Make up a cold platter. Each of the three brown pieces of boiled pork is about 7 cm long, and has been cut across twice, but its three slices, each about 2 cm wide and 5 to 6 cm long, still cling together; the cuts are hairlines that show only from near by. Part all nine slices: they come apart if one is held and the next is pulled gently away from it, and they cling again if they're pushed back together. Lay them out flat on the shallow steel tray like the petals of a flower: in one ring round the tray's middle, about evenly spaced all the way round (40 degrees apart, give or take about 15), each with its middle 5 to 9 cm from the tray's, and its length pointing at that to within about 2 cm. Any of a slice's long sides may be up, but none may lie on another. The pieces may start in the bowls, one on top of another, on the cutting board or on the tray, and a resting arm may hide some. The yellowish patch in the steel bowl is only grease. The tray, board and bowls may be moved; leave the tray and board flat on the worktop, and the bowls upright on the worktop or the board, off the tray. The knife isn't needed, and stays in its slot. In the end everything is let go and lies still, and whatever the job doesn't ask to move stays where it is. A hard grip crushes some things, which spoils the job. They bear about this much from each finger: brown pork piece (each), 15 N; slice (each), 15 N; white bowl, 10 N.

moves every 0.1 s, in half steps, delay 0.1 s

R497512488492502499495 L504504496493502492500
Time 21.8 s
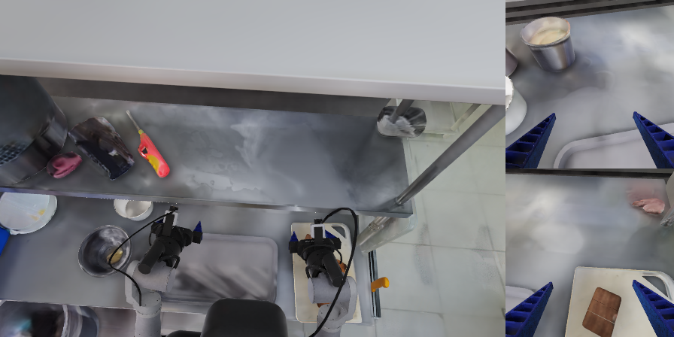C563 R551783335494560580600501507104e553777230 L444780346518556581597501477103e423777241

R494524474484506499495 L507506491487502485500
R486542451468512500492e524494524 L511512483476502470495e460488529
R483556433452516500492e531490542 L520516476465502458495e451484536
R487556433444516498492 L522520474457494457492
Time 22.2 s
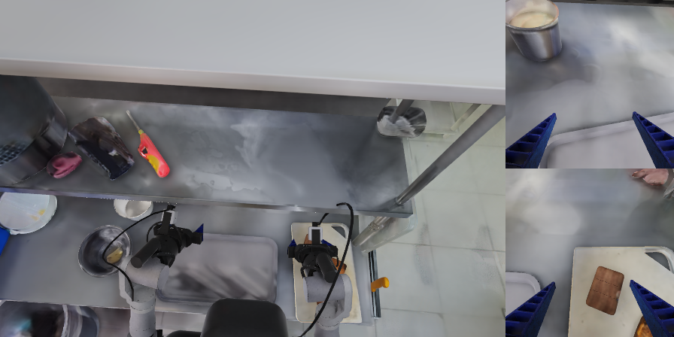C563 R550791326500574568600502499095e558774234 L448782343531563572595481476101e420776245

R487554439442518502492 L534520473455490455492
R509554437432522499492e690344622 L544520473453486457492e496490532
R524550440424526500492e617354622 L546522473451480460492e490490527
R538528471426528501492e546382611 L548524470449476468492
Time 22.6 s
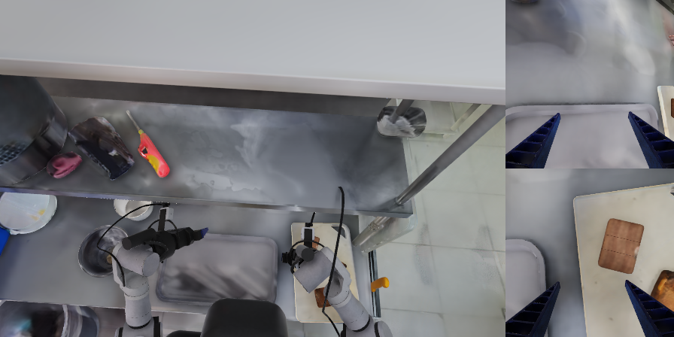C563 R546800315501594533599504487084e581759251 L455786337547571552584446497090e419774253

R530510502436526507492 L554524470446474472492
R524500524445524512493 L560520471446470478492e520494529
R525494538447522514495 L560520471447466482492e512492525
R521492537463518509500 L558522470449466488492
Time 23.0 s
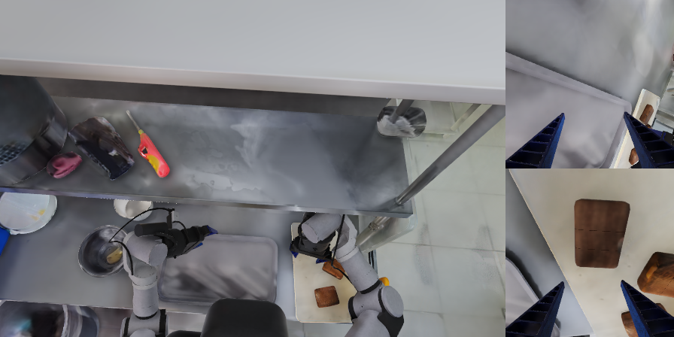C563 R551803315495599488595501470073e583741271 L466791331552578534568438539078e423773258

R514492529474512506500e452446560 L562522471449464492493
R507496514486506503500 L564522471450462498500e496484532
R506498506 L560524471450460502500e493480537
L560522473452458508500
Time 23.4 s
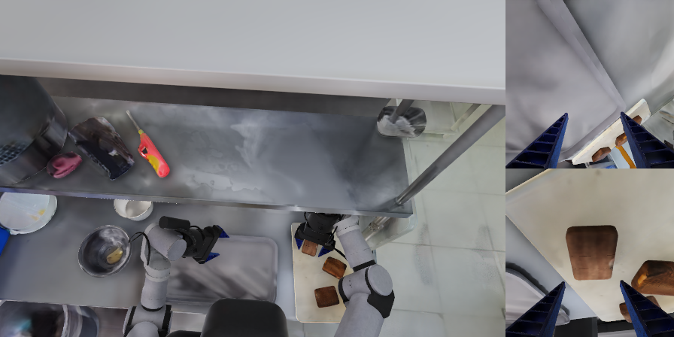C563 R553801320490596473593499463072e576731281 L478795326549586518547457577070e425771264

Re508480503 L560522473455458511500
Re510476503 L558520476459460515500
R506500502 L554522476461460517500e520470549
L537516483475472512500
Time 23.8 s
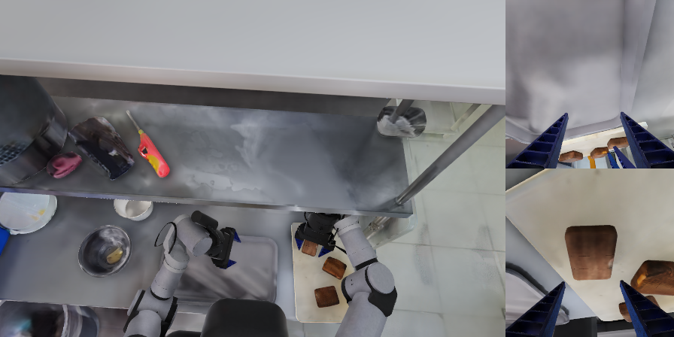C563 R553801320491596473593499464072e577729282 L490800320538592503519489598070e428767272

L521512490484484507500
Re510480501 L512506495492492503500e499490512
Re508480501 L506502498e491492511
R506500502
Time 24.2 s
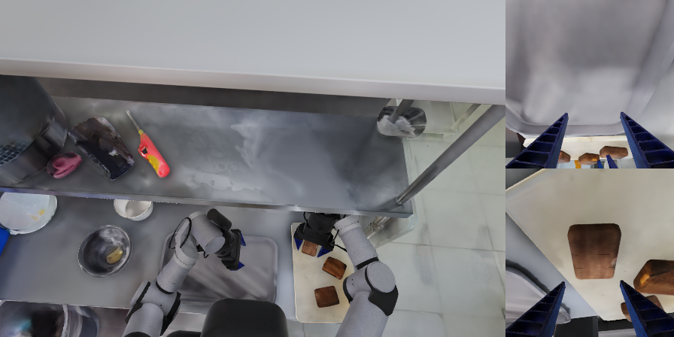C563 R553801319490596473593500464072e577728282 L494802319534594497508500600070e430764276

hold
hold
hold
hold
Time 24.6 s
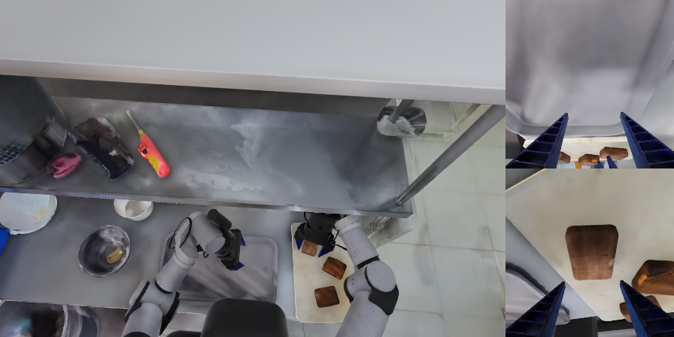C563 R553801319490596473593499464072e577727282 L494802319534594497508500600070e429764276

hold
hold
hold
R503504508500500500495
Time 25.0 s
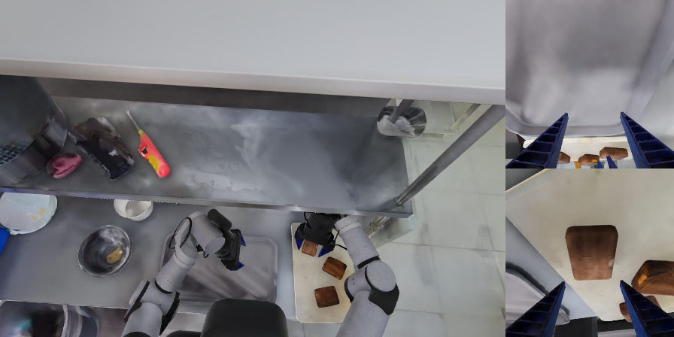C563 R553801319490596473593499464072e577727282 L494802319534594497508500600070e429764276

R507506516500500500495
R510514525
R512522531
R510520525500500500495
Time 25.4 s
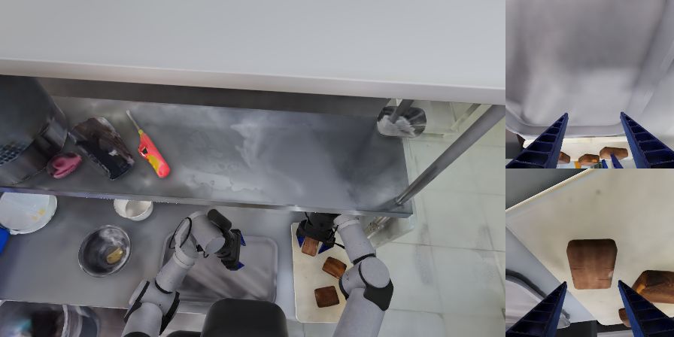C563 R555803323490596473593500464067e573726285 L494802319534594497508500600070e429764276

R509512517500500500495
R505506508500500500492
R500502502500502498492
R500502500500500498492
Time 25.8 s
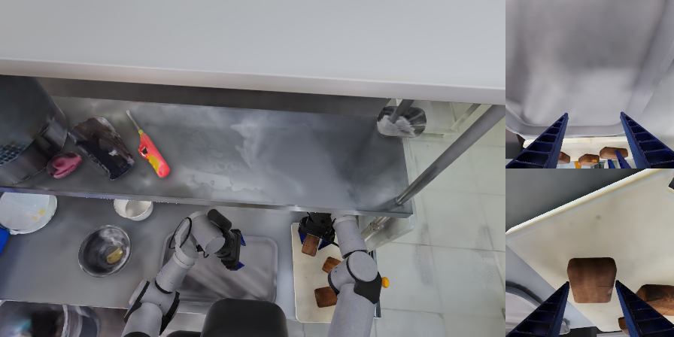C563 R556806326490596473593500464057e566726288 L494802319534594497508500600070e429764276

R500502500500498500492
R498500500500498500492
R498500500500500500492
R498500500500500500492
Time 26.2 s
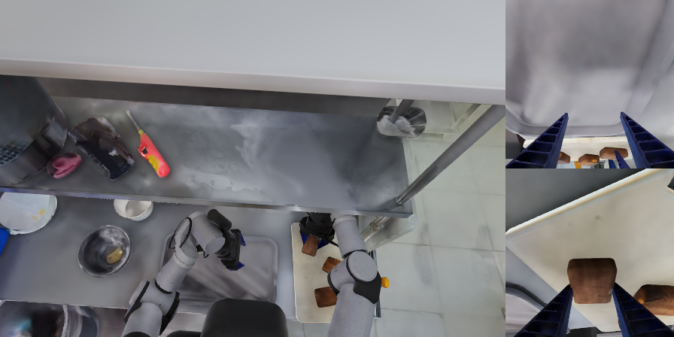C563 R556806326490596473593499464048e566726288 L494802319534594497508500600070e429764276

R500500500500500500492
R500500500500500500494
hold
hold
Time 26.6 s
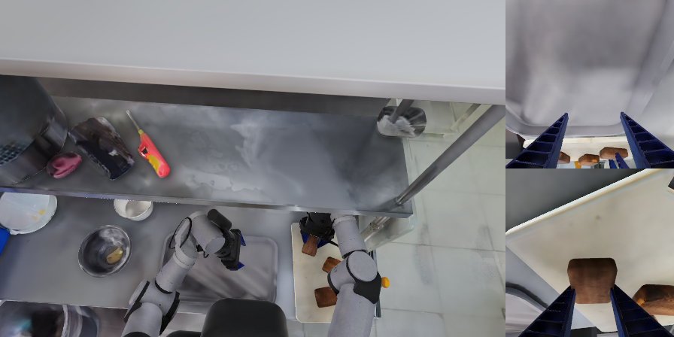C563 R556806326490596473593499464043e566726288 L494802319534594497508500600070e429764276

R496496498500502500500
R494492498498504500507
R475488494494518504500
R457484491490534507500
R435488485488548507500
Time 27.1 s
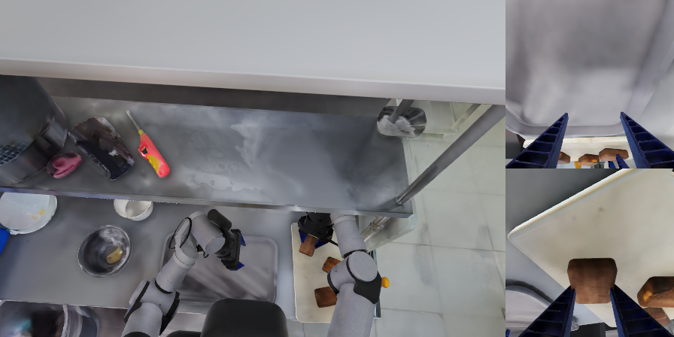C563 R552804326487595472589499455043e567726287 L494802319534594497508500600070e429764276

R422492482489558509500
R416496480495560508500
R416498482496560506500e571518455
R412500478500558504500e565514453
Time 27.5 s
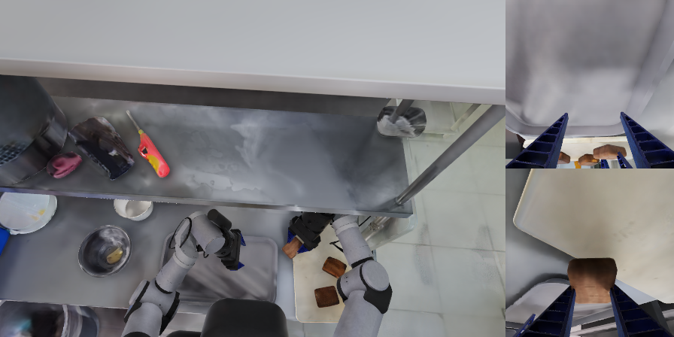C563 R536802323470592476561499420043e575730282 L494802319534594497508500600070e429764276

R420504476502560498500
R416504474504558494500
R416500478503558492500
R426508477503548490500
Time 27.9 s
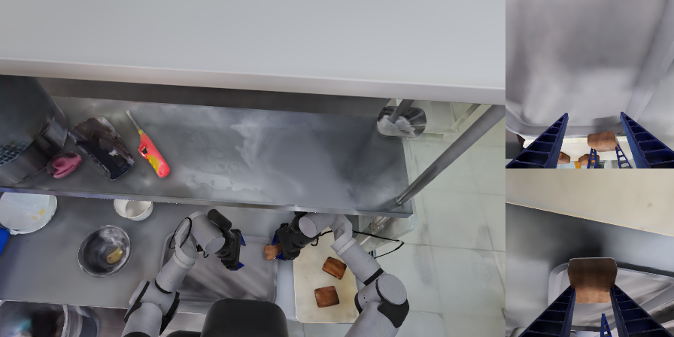C563 R519803321466594493517499401043e585733274 L494802319534594497508500600070e429764276

R440516478501538488500
R459522485500522494500
R477524492500508498500e486526497
R496520496e492522495
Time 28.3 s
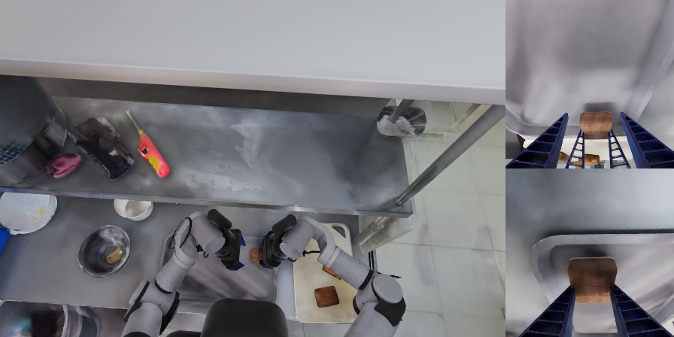C563 R509806318471596502493500400043e584736274 L494802319534594497508500600070e429764276

R500512496
R504504504
hold
hold
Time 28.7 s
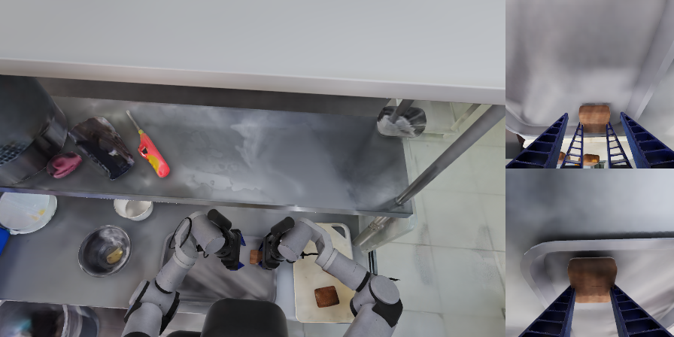C563 R508809317471596501492499400043e583738273 L494802319534594497508500600070e429764276

hold
L510502499
L520504499
L538510497500504500500e505484520
L550514498e508480525
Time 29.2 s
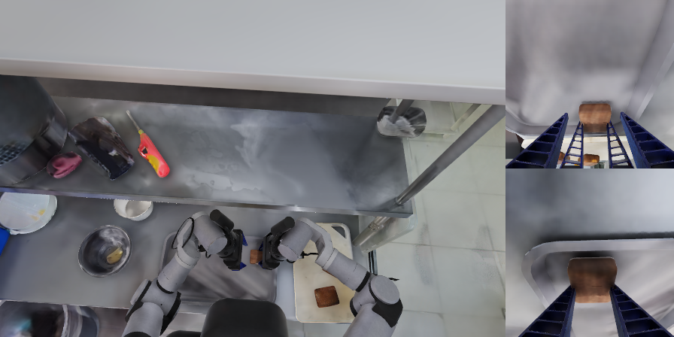C563 R508809317471596501492499400043e583738273 L497802318534594497509500600070e431763277

L536522499500504502495
L526528496500504502495
L514526497500502502492
L508518497498500500492e481486515
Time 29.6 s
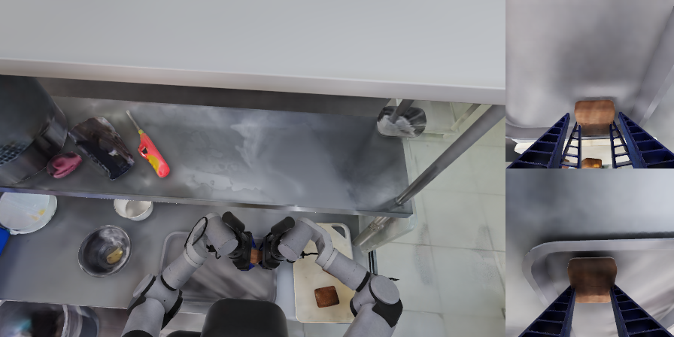C563 R508808317471596501492499400042e583738273 L504807318533594497511500599065e432761279

L502508500500500500492e477484516
L494504504502500502492
L502500500500500500492
L500500500500500500492
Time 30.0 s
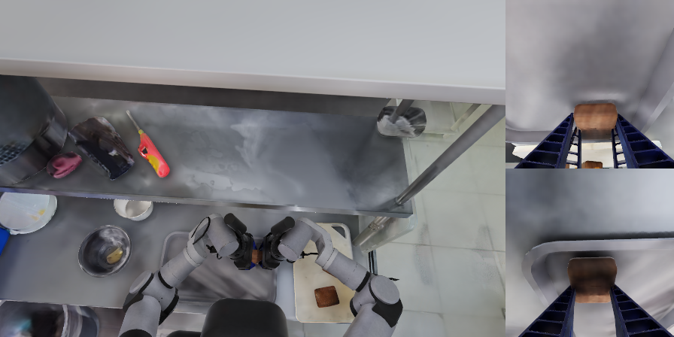C563 R508808317471596501492499400042e583738273 L505808318534594496511500599053e430760281

L500500500500500500492
L500500500500500500492
L500500500500500500493
L500500500500500500494
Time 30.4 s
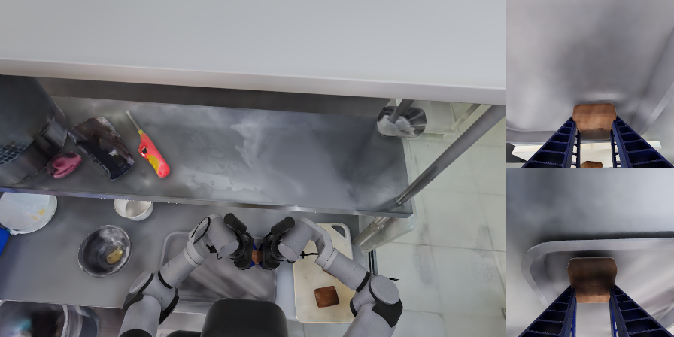C563 R508808317471596501492499400043e583738273 L505808318534594496511500599044e430760281

L500500500500500500495
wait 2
L498500500500500500507
L494500500
L488494501
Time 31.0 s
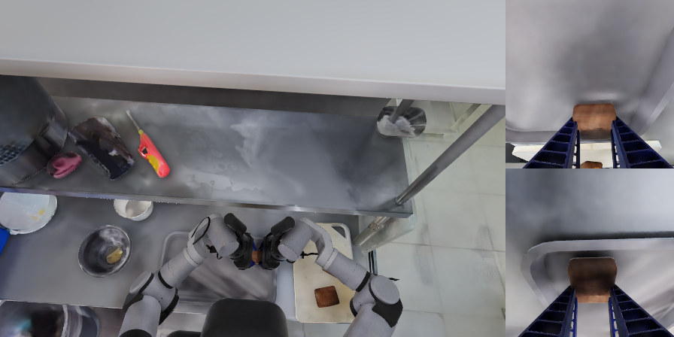C563 R508808317471596501492499400043e583738273 L505808318534594497511500599043e429759281

L484488501e467478518
L478470504500504500500e462466527
L469460512502508502500
R500500498500500500515 L438466523500518500500
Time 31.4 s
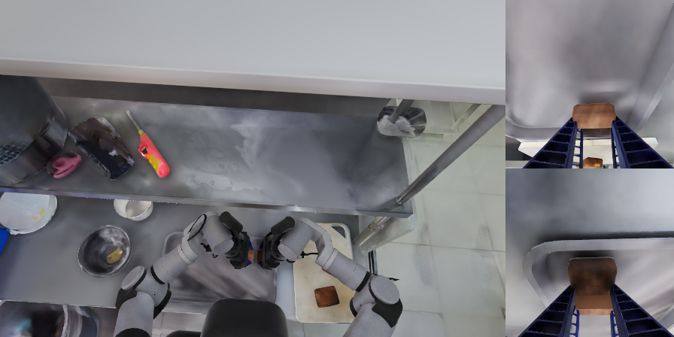C563 R508808318471596502492499400043e583738273 L501805318533594495512501599043e423755284

R500500498500500500515 L406476535502526500500
R512500497500500500510 L399502540502524502500e437462511
R524500496 L414518530500522500500e448466508
R526500496 L445532518498512502500
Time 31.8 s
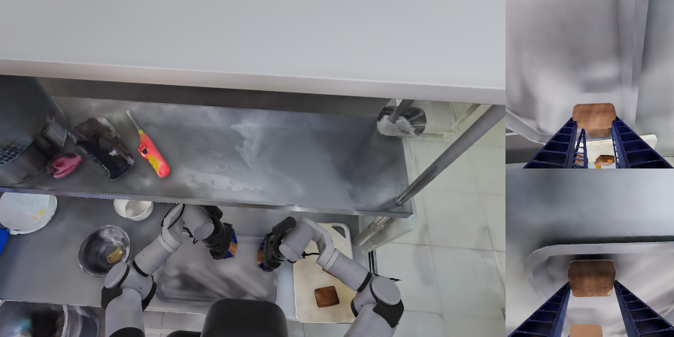C563 R510809317472596502492499400057e584738272 L484802324533594490531500595043e414750287

R522500496 L477536510
R512500497500500500495 L496528500
R504500500500500500495 L498518500
R498498500500500502492 L502508500502500500514e492490503
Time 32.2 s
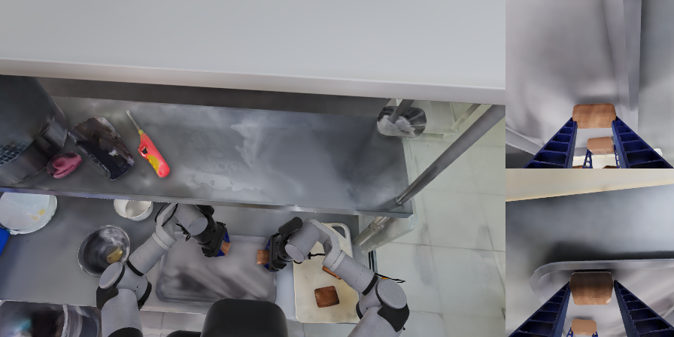C563 R514809317472596502491499400055e586737271 L479807326532594488534501594043e411749286

R498498500500500502492 L500504500502500500514e488488505
R500500500500500500492 L496500502500502500509
R500500500500500500492
R500500500500500500493
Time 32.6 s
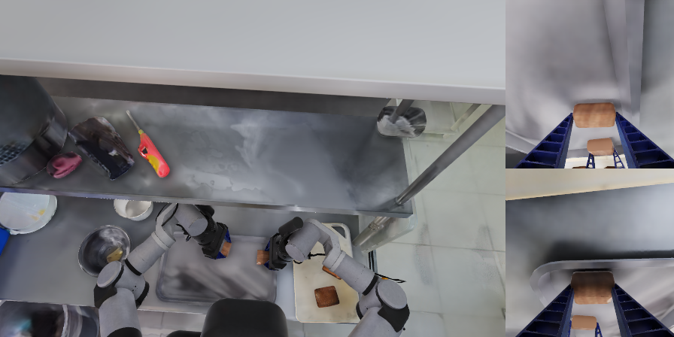C563 R514809317471596502491499400045e586737270 L479808325532594488534500594056e410748287

R500500500500500500495
hold
hold
L500492500
R500500500500500500507 L500486500
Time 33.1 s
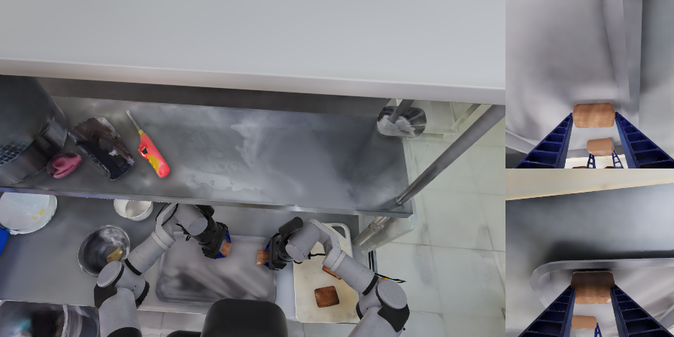C563 R514809317471596502491499400043e586737270 L479808326532594488534500594056e410747287

L510474497500496500500
L520464497
L553466488502490500509
L583472480502482500509
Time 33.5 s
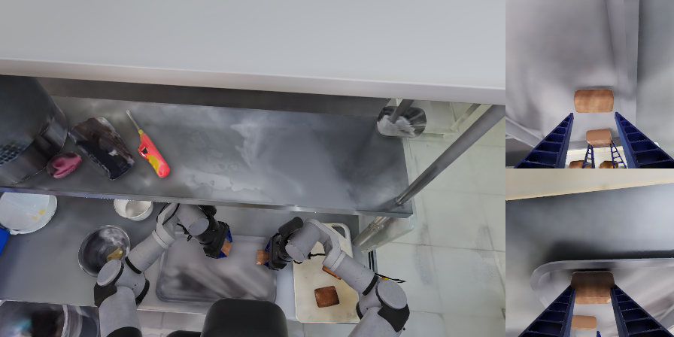C563 R514809317471596502491499400043e586737270 L482803325532594489530501595058e412746288

L604488468500480498506e549506512
L610500470500478498500e559508510
L592514473502484500500
L573522479502490500500
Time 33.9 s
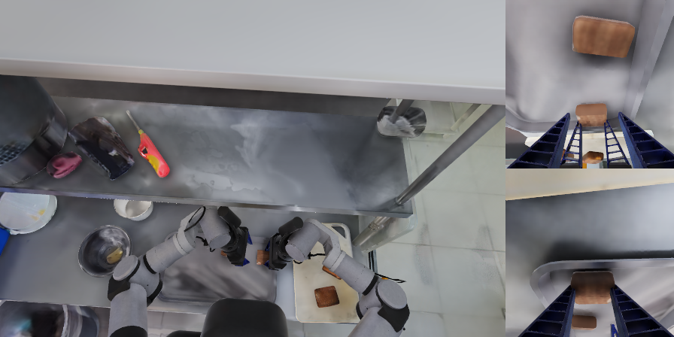C563 R514809317471596502491499400043e586737270 L502801320533594495515500599065e421748290

L539530489500494500495
L520532495498498500495
L506526500498498500492
L506518498500500500492
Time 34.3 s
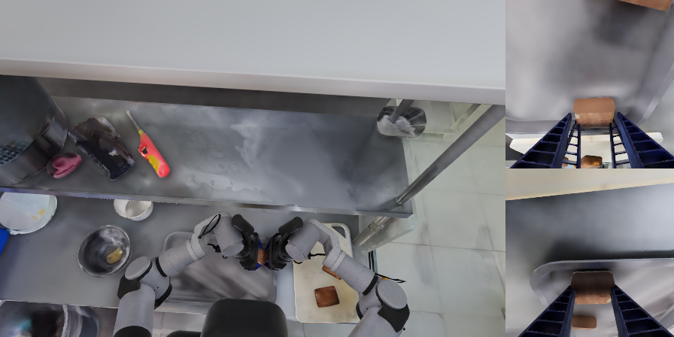C563 R514809317471596502491499400043e586737270 L510807318534594496511500599060e427750289

L502510500500500500492
L502504498500500500492
L502502500500500500492
L502502500500500500492
